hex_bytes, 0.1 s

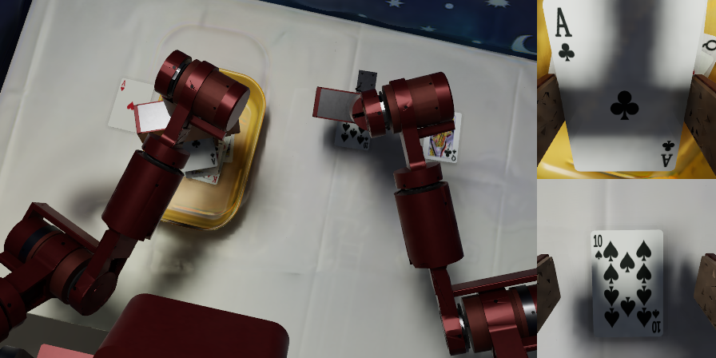R 142 1145 382, 6 94 34, 99 0 -16, 65. L -114 1152 330, 0 100 0, 99 0 16, 56. Camera 1208, 0 97 23, 100 0 0

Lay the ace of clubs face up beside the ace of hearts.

8008008008008008002467FF80080C80080080050B
